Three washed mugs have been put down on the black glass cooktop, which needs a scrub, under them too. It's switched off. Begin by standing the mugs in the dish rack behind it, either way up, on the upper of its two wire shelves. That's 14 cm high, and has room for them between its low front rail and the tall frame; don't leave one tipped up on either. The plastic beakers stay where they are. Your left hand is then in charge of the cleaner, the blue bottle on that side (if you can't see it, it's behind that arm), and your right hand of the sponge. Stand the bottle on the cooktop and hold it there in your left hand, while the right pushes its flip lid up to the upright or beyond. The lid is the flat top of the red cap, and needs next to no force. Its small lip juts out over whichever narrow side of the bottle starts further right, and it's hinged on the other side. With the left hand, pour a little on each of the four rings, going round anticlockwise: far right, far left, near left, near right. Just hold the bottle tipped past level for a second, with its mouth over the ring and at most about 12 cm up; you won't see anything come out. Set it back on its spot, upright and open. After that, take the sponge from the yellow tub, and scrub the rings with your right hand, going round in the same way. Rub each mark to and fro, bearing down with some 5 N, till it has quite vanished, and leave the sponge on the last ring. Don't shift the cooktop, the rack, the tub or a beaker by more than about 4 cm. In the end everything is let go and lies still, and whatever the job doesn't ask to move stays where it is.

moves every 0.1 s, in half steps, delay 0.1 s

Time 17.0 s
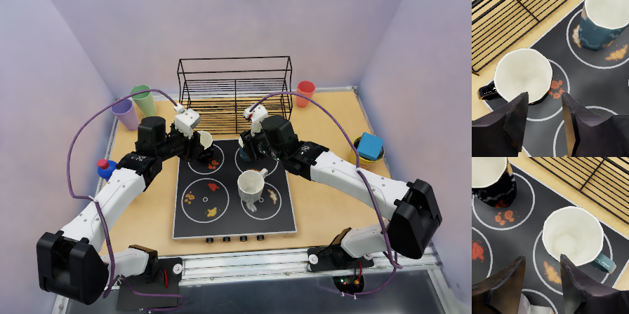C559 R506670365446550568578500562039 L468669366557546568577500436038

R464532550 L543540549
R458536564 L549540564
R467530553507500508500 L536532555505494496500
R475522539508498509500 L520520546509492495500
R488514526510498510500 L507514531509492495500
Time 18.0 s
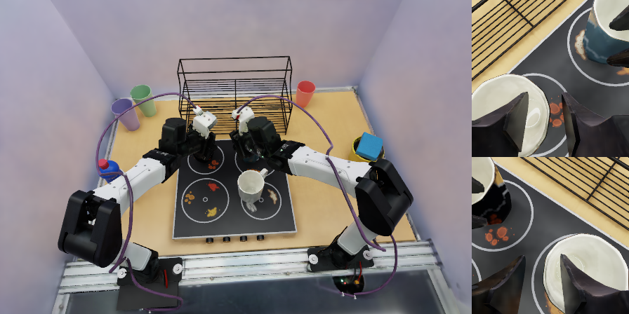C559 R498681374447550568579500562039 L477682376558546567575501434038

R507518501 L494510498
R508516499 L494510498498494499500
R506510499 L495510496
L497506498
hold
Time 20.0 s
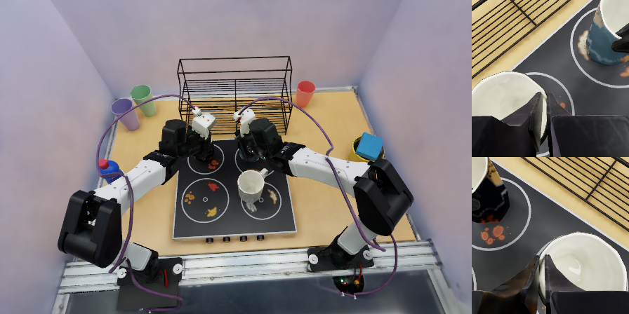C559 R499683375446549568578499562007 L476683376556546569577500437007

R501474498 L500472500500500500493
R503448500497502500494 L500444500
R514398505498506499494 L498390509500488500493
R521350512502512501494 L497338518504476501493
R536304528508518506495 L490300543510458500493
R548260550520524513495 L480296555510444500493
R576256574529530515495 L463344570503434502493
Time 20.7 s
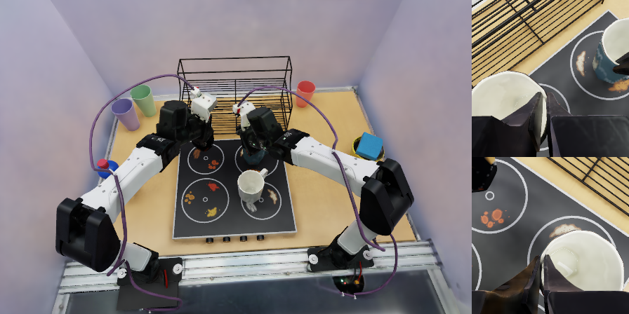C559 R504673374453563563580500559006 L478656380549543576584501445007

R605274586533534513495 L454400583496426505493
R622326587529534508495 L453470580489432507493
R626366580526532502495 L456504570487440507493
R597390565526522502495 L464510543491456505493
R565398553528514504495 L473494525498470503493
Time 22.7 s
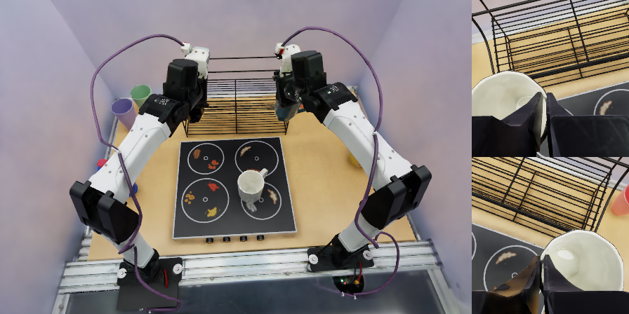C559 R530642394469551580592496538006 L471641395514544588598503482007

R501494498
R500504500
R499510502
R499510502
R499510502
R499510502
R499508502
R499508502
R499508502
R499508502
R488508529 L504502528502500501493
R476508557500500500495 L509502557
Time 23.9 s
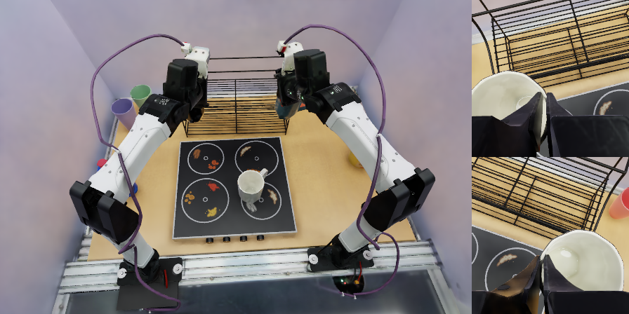C559 R530640394468549581592496538006 L471641395515544588598503482007

R458510604 L518502605504500501493
R445522637500500500495 L519506639507498501493
R445542637 L512522635
R457560621494500498495 L508538617
R474574583488500496496 L503550581494502505493
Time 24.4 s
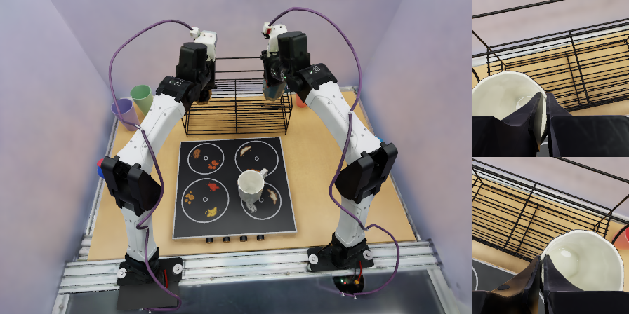C559 R519641417467545583592497539006 L477644419514540590599502484007

R483574561486500495495 L500552558491502505493
R493572535485500493495 L496556532487502507493
R498570519483500492495 L491560515484502508493
R502554507486500495495 L488546503487502507493
R504536501488500496495 L486528499489502507493
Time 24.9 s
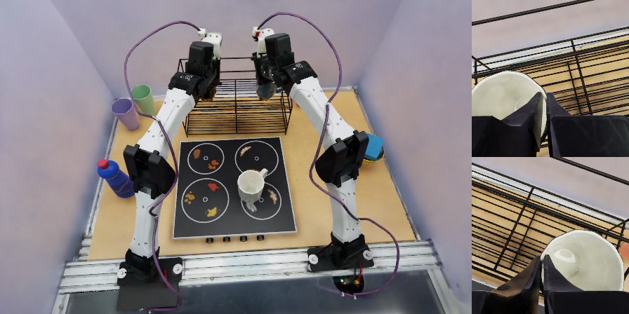C559 R516652426468550580592496539006 L479654428515544588598502483007

R506522499492500497495 L485512496494500505493
R506518499494500498495 L485508496495500506493
R507520501494500498495 L487510497495500506493
R507522501494500498495 L487510497495500506493
R506522499494500498495 L487508497496500505493
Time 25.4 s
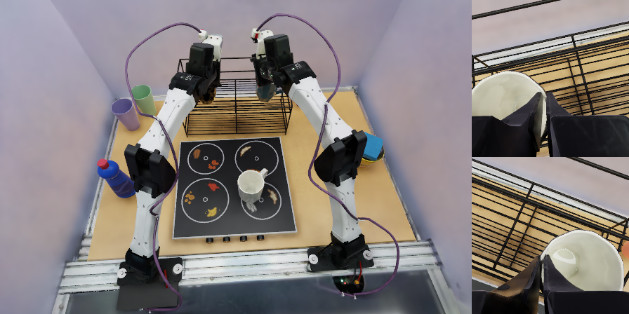C559 R516652426468551580592497539006 L478654427515545588598502482007

R506522499494500498495 L490508500
R501520498494500498495 L496506499
R500520497494500498495 L498506499
R498518496494500498495 L501504498
R498512499 L503504500
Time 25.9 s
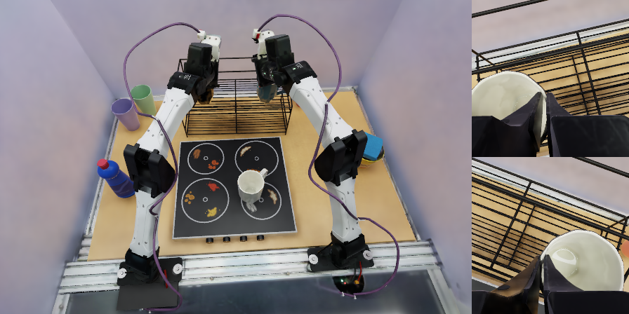C559 R517654426469553579592497539006 L477655428514546588598504482007

R498506499 L503504500
L503504500
R498490499 L501504498
R498488499 L501504498
R498486499 L501504498
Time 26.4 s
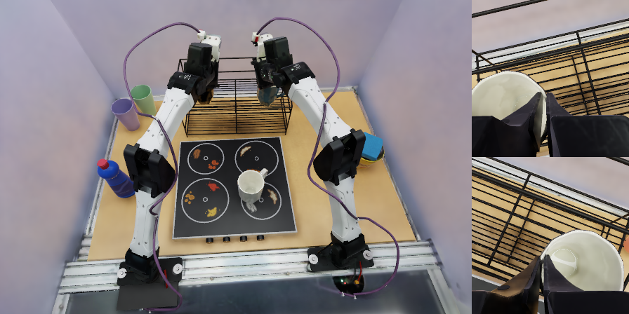C559 R517656426469555578592497539006 L477655427514546587598504482007

R498488499
R500488500
R500488500
R500488500 L503494500
R500488500 L503494500
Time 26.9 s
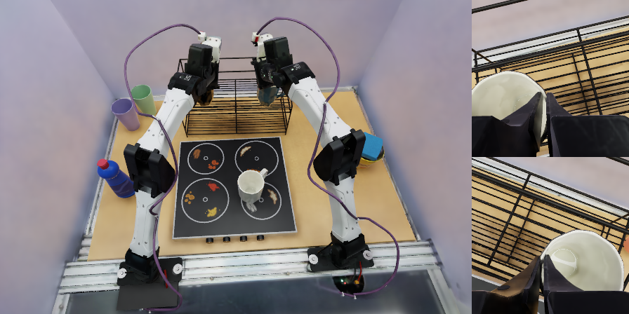C559 R517656426469555578592497539006 L477656427514547587598504482007

R500488500 L502492501
R502488501 L502492501
R500498500 L503502500
R501506498 L501510498
R501514498 L501518498
R502522494 L498508496
R505518491 L499506494
R503518490 L500506497
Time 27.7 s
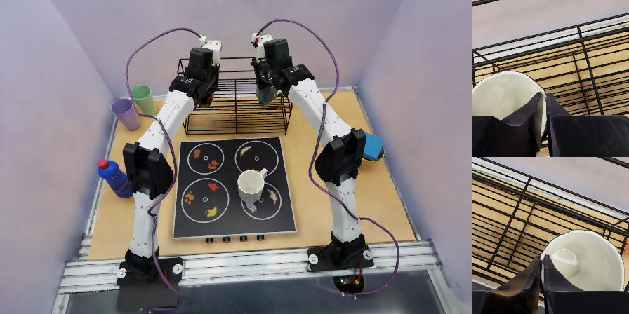C559 R517657426468552579592497539006 L477659427514546587598504482007

R505518491497500498519 L501506498498500499517
R505520491497500498519 L500506497497500500517
R506520489494500498517 L500506497497500500516
R509548482485500493500 L500506497
R508576481476500489500 L500508497
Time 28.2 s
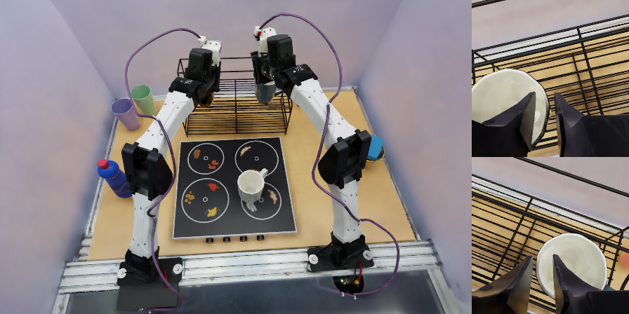C559 R516648427466542584592497538023 L477658427514546588598504482023

R504588485474500488500 L500508497
R504570488479500491500 L500508497
R505528491488502499500 L499480494504498498500
R503494492498502503500 L501454493511498493500
R509454472505504509500 L494428465515496491500
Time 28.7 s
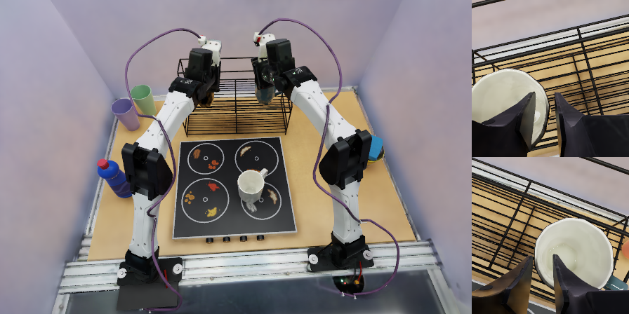C559 R517655425468550580592496539023 L477659427514546588598504482023

R519422449510504513500 L488398440519496489500
R534420410512504514500 L480398398519496489500
R545412383515504514500 L481400377520496488500
R539436361515496514500 L469430360519494489500
R529458358513490513500 L460456363517492491500
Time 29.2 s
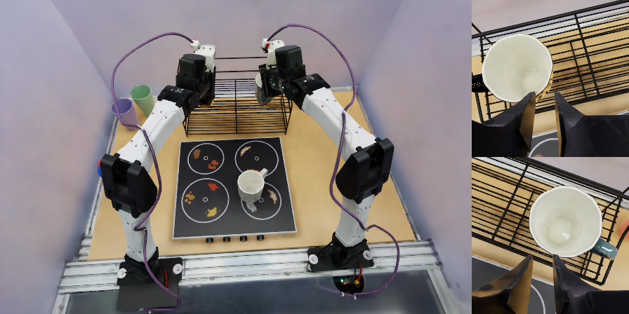C559 R526650407469550580593497538023 L473650408516544589598502482023

R497488354512470514500 L434484370518486493510
R468506349512454514500 L413498374519480495510
R446516344512438514507 L397502378519478495514
R437516343513430513507 L391500380522476494508
R434512340515426514507 L385498383522476494513
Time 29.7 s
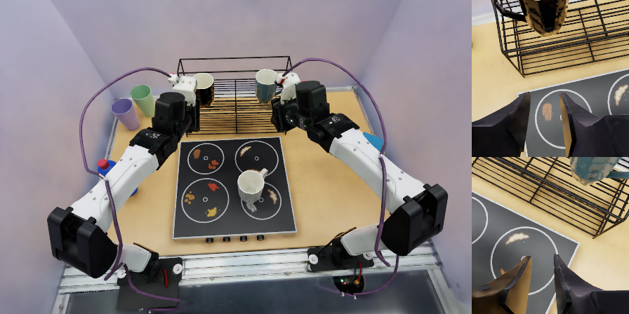C559 R526658372447549570580501560030 L456655375509538592599503489040

R435514339515424514500 L381504383521474496508
R436518334513422513505 L382512381518474499513
R439522331511422511500 L382520378516476499508
R443522342509428512500 L383528377512478501513
R448522351507434511500 L386540373506480505508
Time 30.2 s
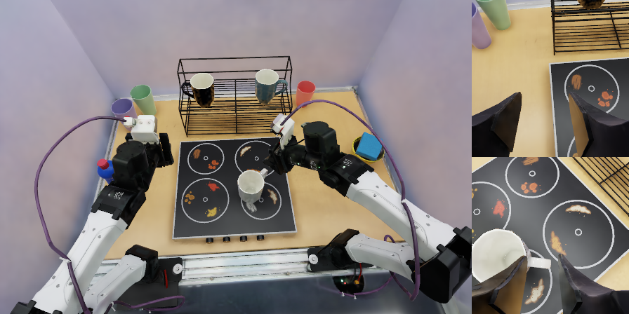C559 R518665343423544545551501586035 L434655352496525597600499504056

R458514381507446511500 L405550388499486507511
R463510403505454509500 L422558404492492507506
R473498444505470506500 L446556433489498504508
R480492470505482506500 L463562453486504502500
R486486489504488505500 L479556468489512501506
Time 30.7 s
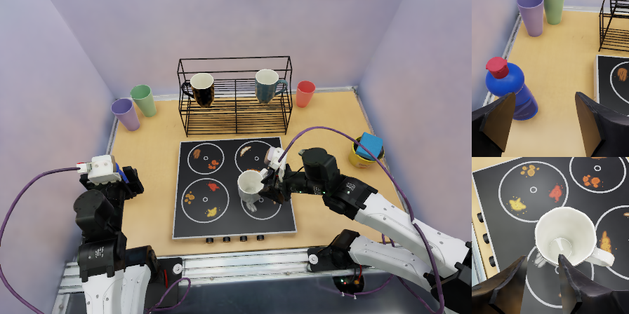C559 R514670326413542526529500596035 L414658333478517596597501522069

R488488493502492507500 L482546474493514499500
R489488494502492507500 L482538481497514498507
R489488494502492507500 L482534484500514497505
R491490495502494504500 L480534490502514497508
R494494495 L476530494506514499505
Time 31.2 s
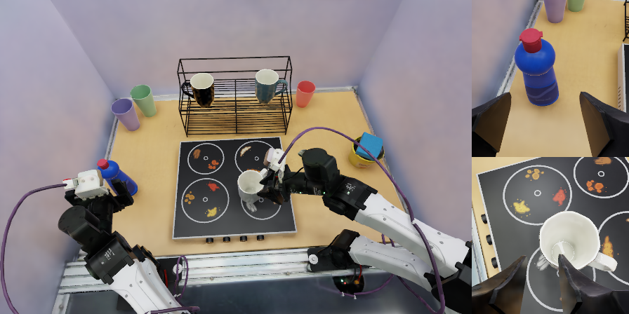C559 R513669326412540525527500596035 L403666326472519594596500529078

R497496498 L478520498509514502506
L479512504509514505500
L489504507508514503500
L498500509505514504500
L504496508503510502500
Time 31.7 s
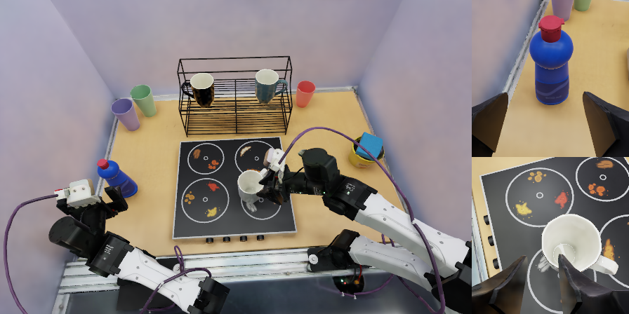C559 R512668325411539524526500597035 L399668325474514595596499527083

L504500505502508501500
L500504503
L500506503
L499508502
L497508500
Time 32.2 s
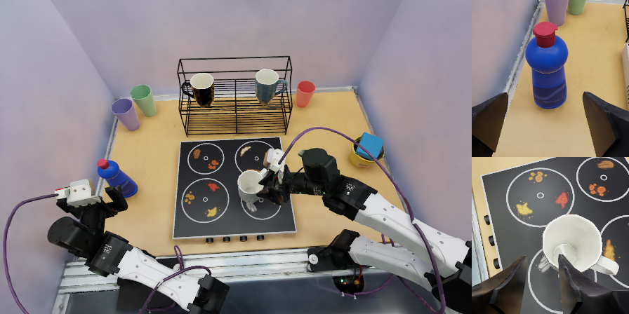C559 R512668325411539524526500597035 L399668326477513596597500523083

L497504500
hold
hold
hold
hold
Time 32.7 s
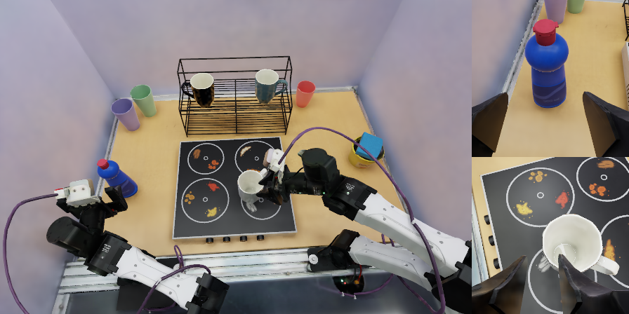C559 R512668325411539524526500597035 L399668326477513596597499523083

R481508508
R462518513
R441532520
R434536527
R449534526502506507500
R468536521503508510500
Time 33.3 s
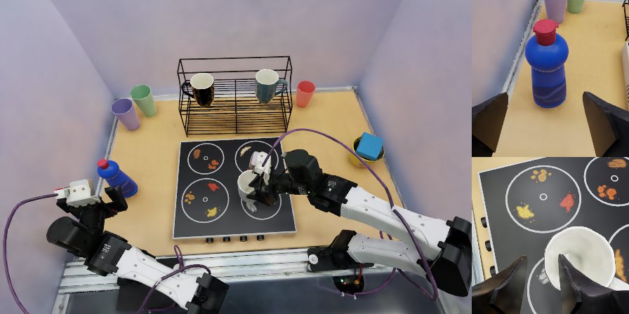C559 R503675327412543520522499597035 L399668326477513596597499523083

R488540516501508508500
R497546508499506507500
R498536503499504504500
R500524503498504503500
R502512501498504503500
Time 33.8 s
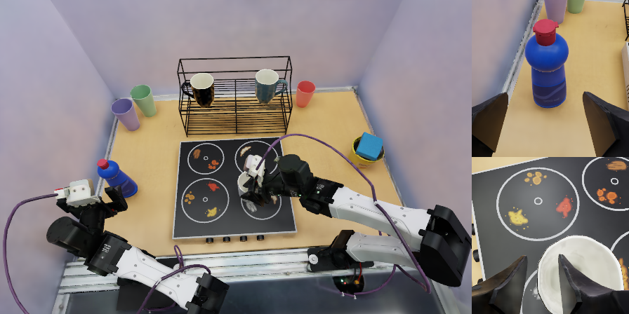C559 R501680329411540523524498597035 L399668326477513596597499523083

R503512500496504502500
R504514498494504501500
R506516499494504501500
R506516499496504499500
R506514499
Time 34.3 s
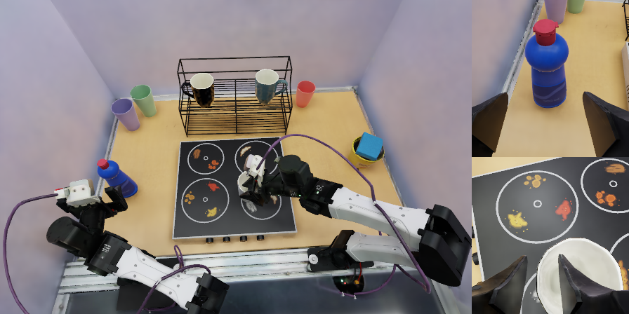C559 R501681329411539523525499597035 L399668326477514596597499523083

R503506500
hold
hold
hold
hold
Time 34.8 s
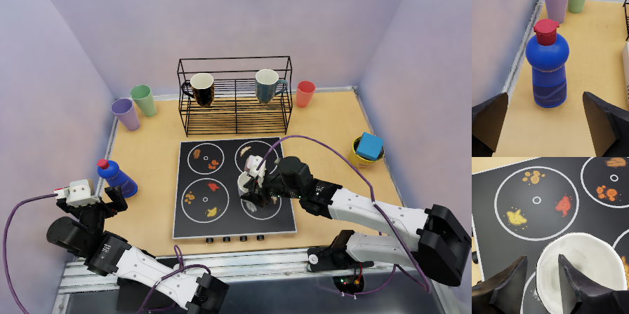C559 R501682329411539524526500597035 L399669326477514596597499524083

R501500498500500500465
R500500500500500500465
R500500500500500500478
R501504496498498499491
R501504496498498499491
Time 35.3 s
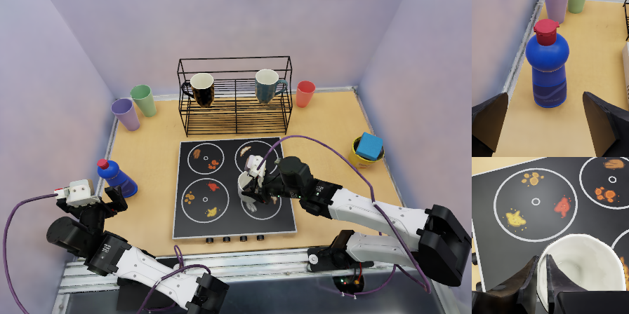C559 R501681329411539525526499596010 L399669326477514596597499524083

R500504497498498499491
R500474500500500500491
R502444504500504500491
R502392527502520501491
R499340550505536504491
R495296588513554510491
R496278613519564515492
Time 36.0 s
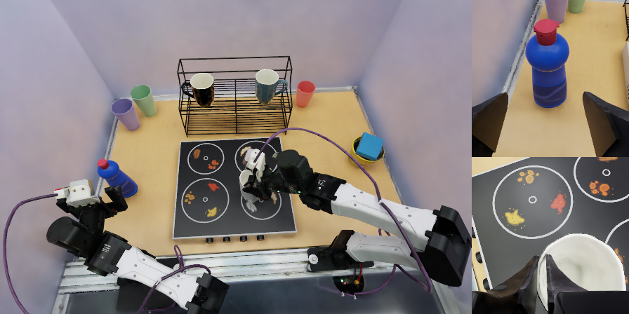C559 R501664335416541536539500592009 L399669326477514596597499524083

R503320646516570512492
R512370671512574507492
R516416692509574505492
R522430707512574507492
R519424697517568511492
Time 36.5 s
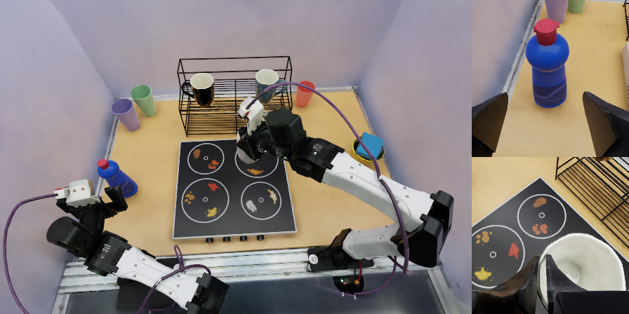C559 R499651362435542564569498572009 L399669326477514596597499524083

R516410682522560514492
R512400648523550516492
R513398621525540517492
R515408575522528514492
R516420545520520513492
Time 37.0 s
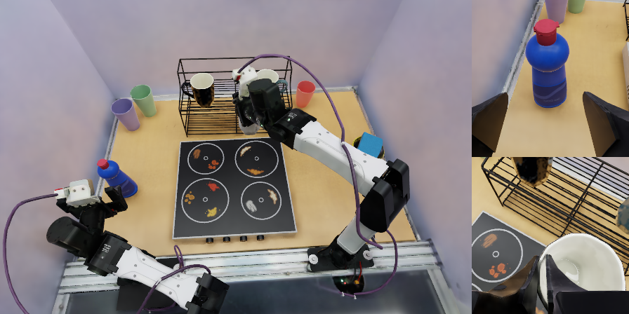C559 R499649387454540579586496552009 L399669326477514596597499524083

R515426527519514512492
R513426523519510512492
R511428521519508512492
R510428520519508512492
R508430519517508511492
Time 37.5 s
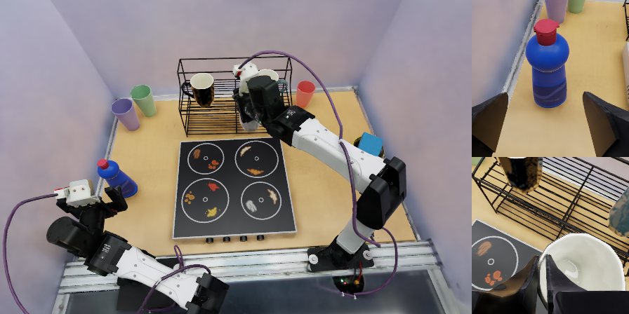C559 R500647388457538581587495549009 L399669326477514596597499524083

R508440516515506509492
R504458511512504507492
R502480504505500504492
R501494498
R501498496
